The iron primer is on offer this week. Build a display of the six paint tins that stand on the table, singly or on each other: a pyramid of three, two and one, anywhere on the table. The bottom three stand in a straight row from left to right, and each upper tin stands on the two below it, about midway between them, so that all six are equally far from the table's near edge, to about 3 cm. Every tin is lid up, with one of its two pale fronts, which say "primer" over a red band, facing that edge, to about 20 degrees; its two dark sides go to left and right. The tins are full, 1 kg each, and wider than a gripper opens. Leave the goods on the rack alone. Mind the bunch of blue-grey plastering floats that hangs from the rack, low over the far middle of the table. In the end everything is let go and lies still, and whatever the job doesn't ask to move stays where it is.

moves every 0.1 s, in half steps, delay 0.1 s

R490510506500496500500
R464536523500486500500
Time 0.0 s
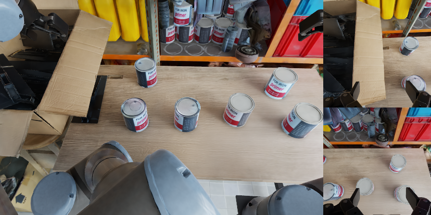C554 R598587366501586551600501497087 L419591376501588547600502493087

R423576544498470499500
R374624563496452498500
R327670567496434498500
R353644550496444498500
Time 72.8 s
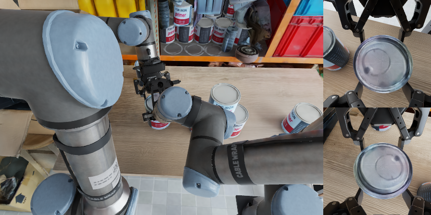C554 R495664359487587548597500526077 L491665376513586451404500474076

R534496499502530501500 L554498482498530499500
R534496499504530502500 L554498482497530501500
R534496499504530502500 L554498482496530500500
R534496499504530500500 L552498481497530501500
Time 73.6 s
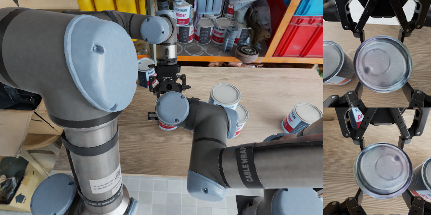C554 R502665357499587550600500502077 L503665375501586450400500497077

R520522505502516501500 L528526485496516500500
R515518505502510501500 L519522485496510500500
R510518507503506499500 L512522486498506499500
R505520507 L506524487
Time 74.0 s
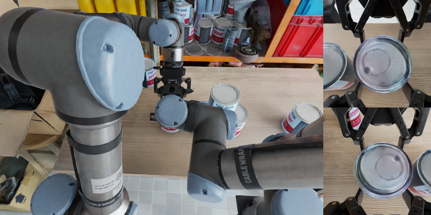C554 R505667356502587550600500495077 L506668374498586449400500504077

R503520508 L503524488
R503520508 L502524487
R503518508 L502524487
R503516508 L502522487
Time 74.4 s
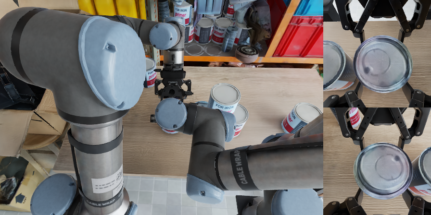C554 R505670357503587550600500494077 L506671374498587450400500505077

R503514508 L502518487
R503510508 L502514487
R503506508 L502512487
R503504508 L502508487
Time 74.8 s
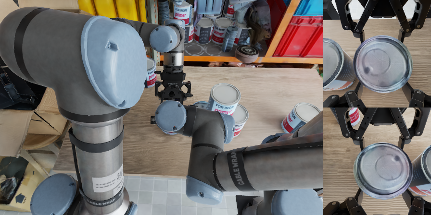C554 R505672357503587550600500494077 L506673374498587450400500505077

R502502505 L503506490
R501502503 L501504494
R501502498500500500500 L503502499500500500500
R500504496 L502502505
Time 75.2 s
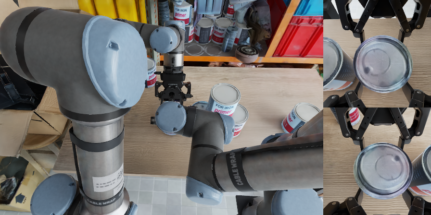C554 R505673357503587550600500494077 L506674374497586450400500505077

R502500487 L503498512
R501500480 L501496521
R500488478 L502484523
R502476479 L500474522
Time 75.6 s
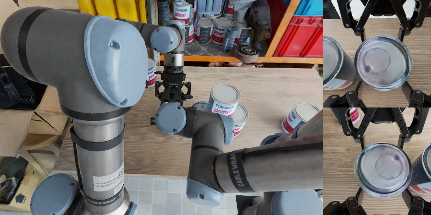C554 R505673356503587550600500494076 L507674375497586450400500505076

R501466480 L501466521
R500458482 L502458519
R500454482 L500454518
R500452482 L500452518
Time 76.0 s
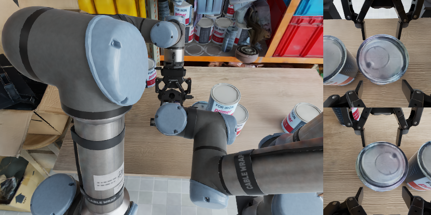C554 R505670353503587550600500494076 L507670377497586450400500505076

R500452482 L500450518
R499452484 L500450518
R500462487 L502460514
R500472491 L501470512
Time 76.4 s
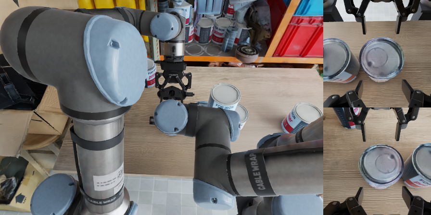C554 R505664351503587550600500494076 L507665379497586450400500505076

R501484494 L501480507
R499490497 L500488504
R501496498 L501492503
R500496500 L499494502
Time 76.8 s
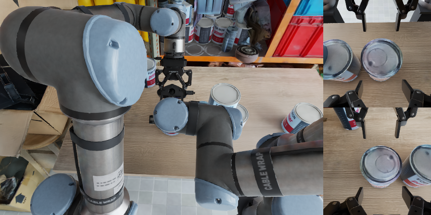C554 R505662350503587550600500494076 L507662380497586450400500505076

R500498500 L499496502
hold
hold
hold
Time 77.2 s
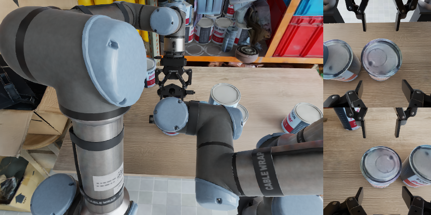C554 R505662350503587550600500494076 L507662381497586450400500505076

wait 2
R498502508500494500500 L493502510500496500500
R497502519500490500500 L489504519500492500500
R496504527500486500500 L481504529500486500500
R497504534500484500500 L479504534500482500500
R495504538500482500500 L475504537500480500500
R496504540500482500500 L474502539500480500500
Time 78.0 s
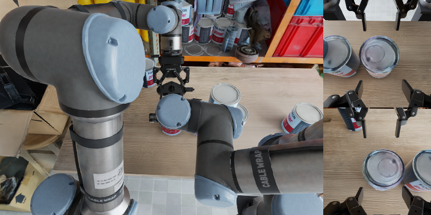C554 R504661353500586550600500500076 L505662383500587450400500501076

R496504540500480500500 L474502540500480500500
R496504540498480499500 L474502540500480500500
R496502540498480499500 L474502540500480500500
R495502542498480499500 L472502540500480500500
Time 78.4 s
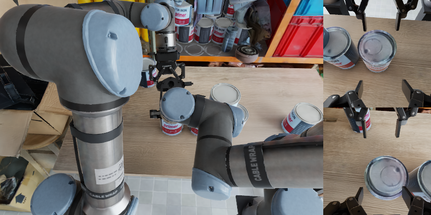C554 R503662358496587550600500508076 L502662388504587450400500492076

R492502543500480500500 L472502540498480499500
R492500543500480500500 L472502540498480499500
R492500543500480500500 L472502540497480501500
R494500544500480500500 L472502540499480502500
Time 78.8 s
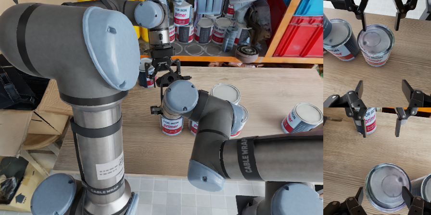C554 R502662363492587549599500516076 L498662393508587451401500484076

R494500544500480500500 L473502538499480502500
R493502546500480500500 L473502538500478500500
R493502546500478500500 L472502540500478500500
R493502546500478500500 L472502540500478500500
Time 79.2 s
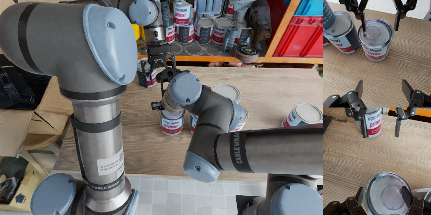C554 R502662368488587548597500524076 L495662398512587452403500476076

R492500547500478500500 L472502540500478500500
R492500547500478500500 L472502540498478499500
R492500547500478500500 L472502540498478499500
R492500547500478500500 L472502540498478499500
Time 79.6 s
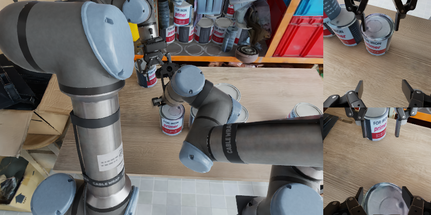C554 R501661374483587547594500533076 L491661403516587453406500467076

R492502547500478500500 L472502540500478500500
R492502547500480500500 L472504540500478500500
R491502549500480500500 L472504540500478500500
R491502549500480500500 L472504540500478500500
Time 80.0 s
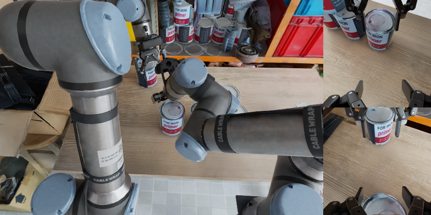C554 R500661380479587545591500542076 L488661407521587455409500459076

R491500549500480500500 L473502538500480500500
R491500549500478500500 L473502538500480500500
R491500549500478500500 L473502538500480500500
R492502547500478500500 L473502536498478499500
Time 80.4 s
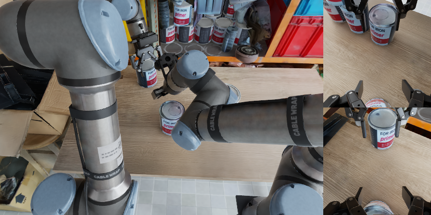C554 R499661385475587544587500549076 L484661412525587457413500451076

R492502547500480500500 L475502537498478499500
R492502547500480500500 L475502537498478499500
R491502547500480500500 L475502537500480500500
R490502548500480500500 L473502536500480500500
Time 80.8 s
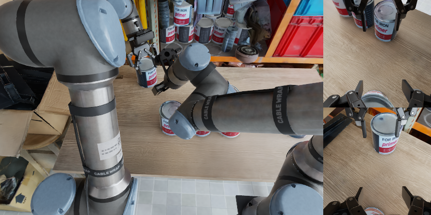C554 R498661391471586541582500557076 L481661416528587459418500443076

R490502548500480500500 L473502536500480500500
R490502548500480500500 L474502534500480500500
R491502549500480500500 L474502534500480500500
R491502549500480500500 L476502535500480500500
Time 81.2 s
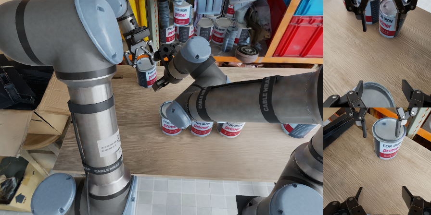C554 R496661397468586539577500563076 L478661421532587461422500437076

R492502547500480500500 L477504533498480499500
R492502547498480499500 L477504533498480499500
R492502547498480499500 L477504533498480499500
R491502547498480499500 L477502533500480500500
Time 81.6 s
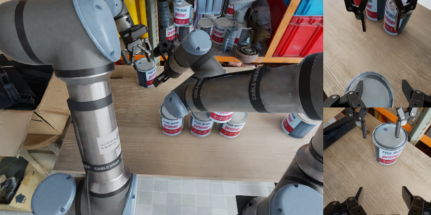C554 R495661403465586536572500570076 L475661425535587464428500431076

R491502547500480500500 L477502533500480500500
R490502548500480500500 L477502533500480500500
R491502547500480500500 L475502532500480500500
R491502547500480500500 L477502533500480500500
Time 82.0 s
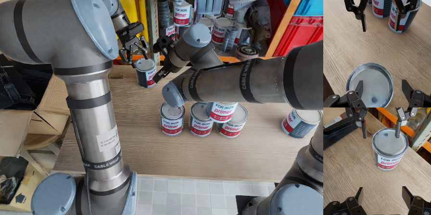C554 R494661408462586533566500575076 L472661429538587467434500425076

R491504547500480500500 L478502531500480500500
R491504545500482500500 L479502530498480499500
R493504537498486499500 L484502523498484499500
R494504535498486499500 L485502522498486499500
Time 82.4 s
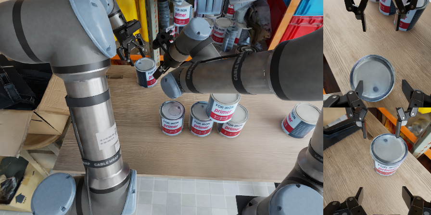C554 R493661414459586530559500581076 L469661432540587470440500420076

R494502530498488499500 L485504522500486500500
R494502530500488500500 L486504520500488500500
R495502529500488500500 L486504520500488500500
R494504526500490500500 L489504519500490500500
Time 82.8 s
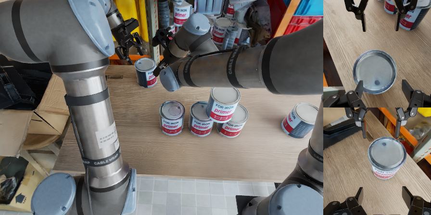C554 R492661418458586528555500584076 L467661435542587473445500417076

R495504524500490500500 L489502517500490500500
R496504522498490499500 L490502515500490500500
R497504521498492499500 L491502513498490499500
R497504519498492499500 L492502512498492499500
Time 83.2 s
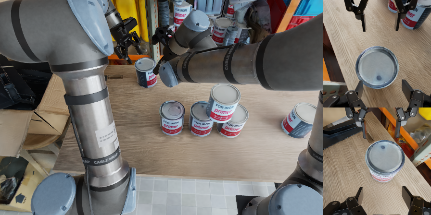C554 R491661421457586526551500586076 L466661437543587475448500414076

R497504516500492500500 L492504512498492499500
R497504516500494500500 L493504510500494500500
R497504514 L495504511500494500500
R498504513500494500500 L496502509
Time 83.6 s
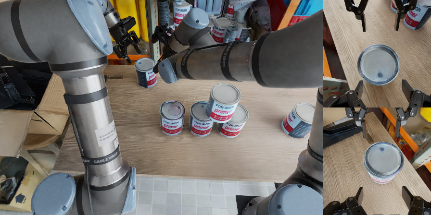C554 R490661423456586524549500587076 L465661438544586476451500413076

R498504513 L496502507500494500500
R497502510 L496502507
R498502508 L496502507
R498502508498496499500 L497504505
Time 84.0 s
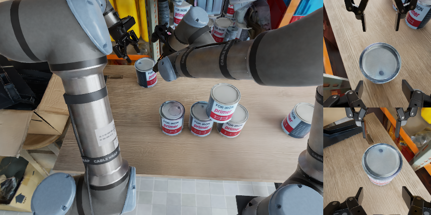C554 R490661425456586524547500588076 L464661439544587477453500412076

R498504508 L497504505498496499500
R498504508 L497504505
R498504508 L497504505
R498504508500496500500 L497502505500496500500
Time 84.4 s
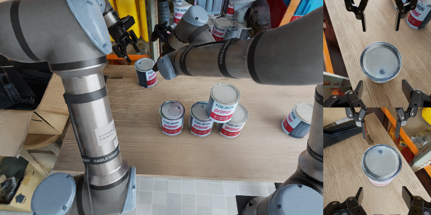C554 R490661426455587523546500589076 L464661440545587477454500411076

R500504509 L497502505
R500504509 L497502505
R501504507 L497502505500496500500
R499504506498496499500 L497502505
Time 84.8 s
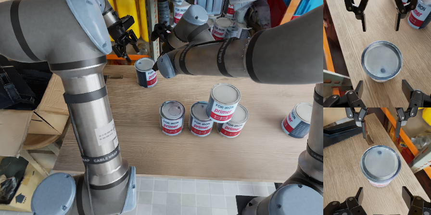C554 R490661427455586523545500590076 L463661440545587478455500411076

R500504504 L498502504
R500504504
R501504503
hold
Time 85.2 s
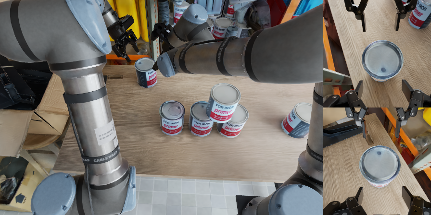C554 R489661427455587522543500590076 L463661441545587478456500410076

hold
hold
hold
hold
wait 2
